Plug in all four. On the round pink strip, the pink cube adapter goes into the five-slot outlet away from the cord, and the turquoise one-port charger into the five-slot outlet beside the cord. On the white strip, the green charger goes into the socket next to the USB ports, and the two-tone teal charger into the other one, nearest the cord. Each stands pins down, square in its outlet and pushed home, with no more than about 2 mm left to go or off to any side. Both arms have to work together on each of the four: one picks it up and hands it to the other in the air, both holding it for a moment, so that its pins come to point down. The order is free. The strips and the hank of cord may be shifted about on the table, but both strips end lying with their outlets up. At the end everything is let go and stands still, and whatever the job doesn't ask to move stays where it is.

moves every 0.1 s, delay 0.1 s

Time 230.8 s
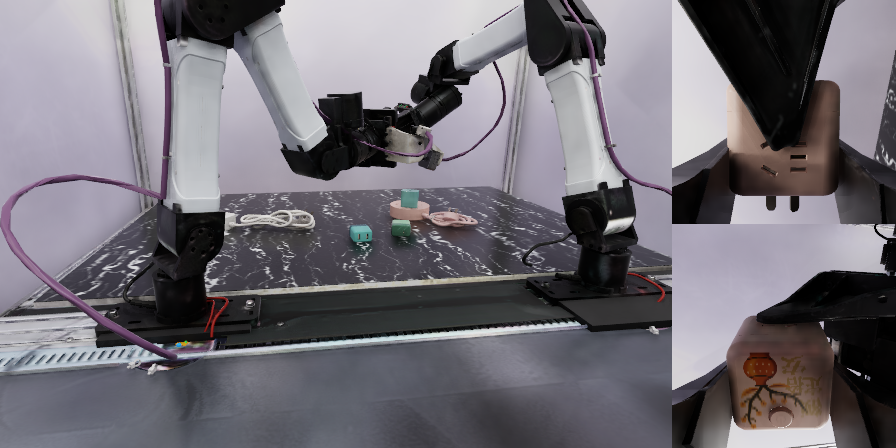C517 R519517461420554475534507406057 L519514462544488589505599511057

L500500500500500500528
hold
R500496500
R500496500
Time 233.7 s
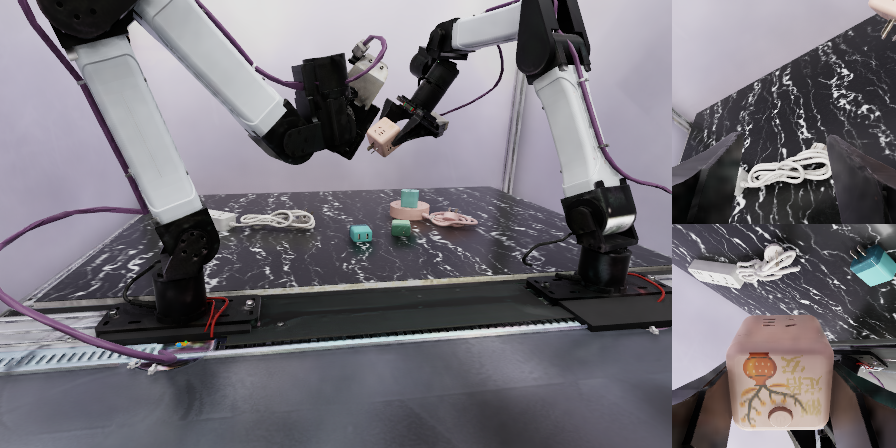C517 R530521477447584507559543432057 L496512438500492600588547504059

R534529529517489476490 L486520489487491479500
R535528530516489476490 L486522489487490479500
R536528530516489475490 L485523488486490480500
R537527531515489474490 L484523488486490481500
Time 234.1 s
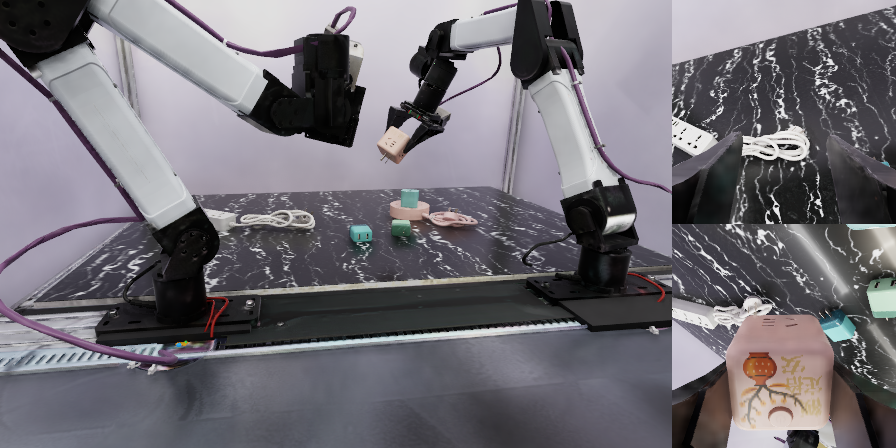C517 R537526484462591518573541446057 L493511435492501600597521508059

R537526531515489474490 L482524487486491482500
R537525532515489473490 L480525487486490482500
R538524532515489473490 L478526486486490482500
R538522534515490472490 L477524487486489482500
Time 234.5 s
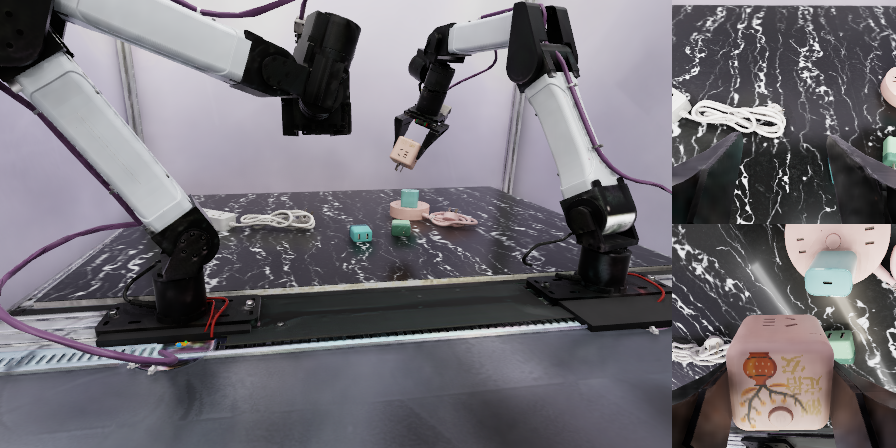C517 R545531490479594527585531459057 L490512433488513598599496513059

R538522534515490472490 L476524487486490482500
R537523531513491471490 L476522488486489482500
R534523528511491472490 L476521488487490482500
R527521521508494477490 L481519490489492489500
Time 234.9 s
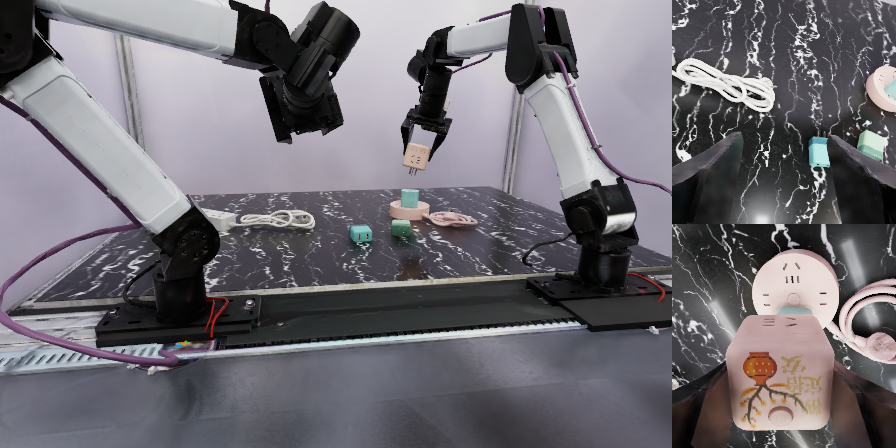C517 R553534497495592538594517470057 L486514430486526596594474521059

R521525517505496482490 L482518490490493490500
R517527513503497486490 L485516491490493492500
R514527512502498488490 L485515492491493492500
R512523511503498490490 L486513494492494494500
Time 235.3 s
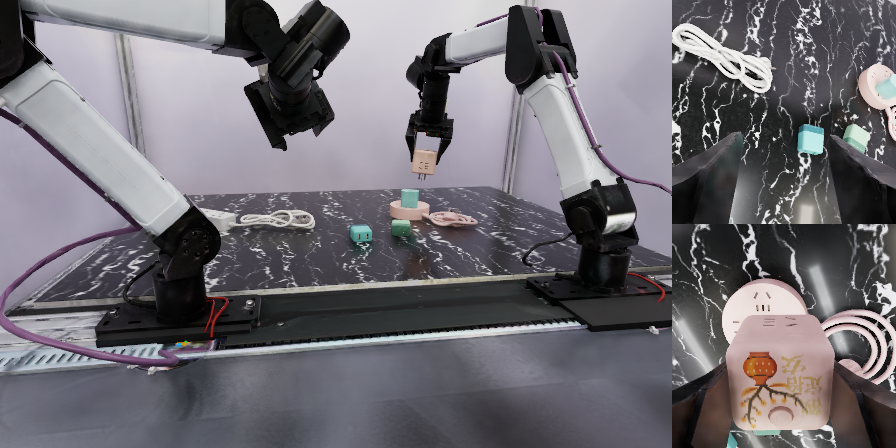C517 R558538499505591542597507475057 L483515428486534593587460528059

R510518511503499491490 L485513493492494493500
R509515510502499492490 L484513493491493492500
R508510509502500493490 L485512493491493492500
R507509508502500494490 L486512493491494493500
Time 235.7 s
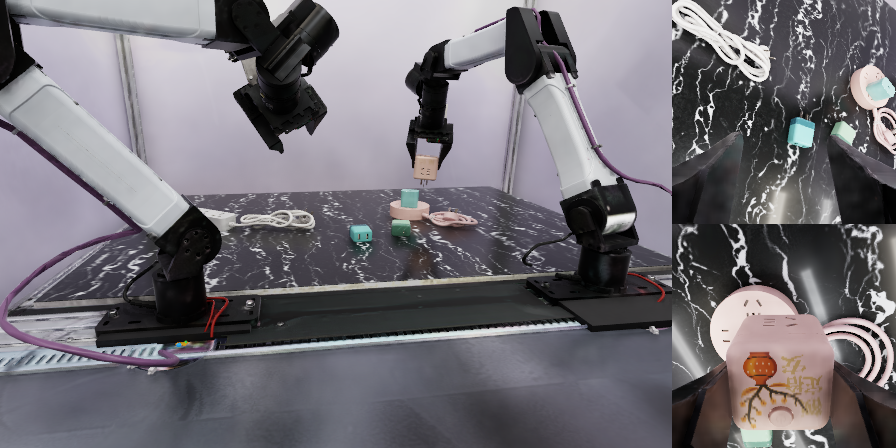C517 R559540500507590543597504476057 L481516427487540591580450533059

R507509508502500494490 L487513493491494494500
R507510508502500494490 L489513494492496498500
R506510506501500495490 L491512495494497501500
R505510503500500496490 L492512496495498504500
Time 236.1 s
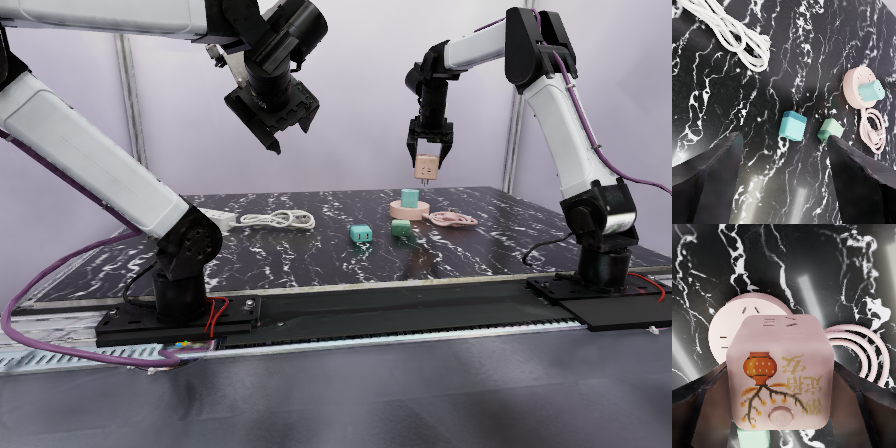C517 R560540501509589545597502477057 L479516426489545589573443538059

R503508501 L492511497495497505500
R502504500 L492512497495497506500
L491512497496497506500
L492510498496498506500
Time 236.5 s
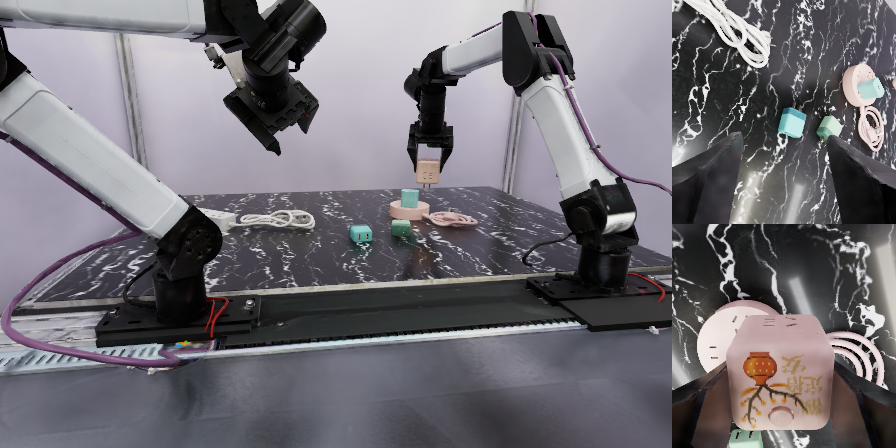C517 R561543502512589545597499477057 L479517425489547588572443539059

L493507499498498505500
L495504500499498503500
L497502500
L498500501
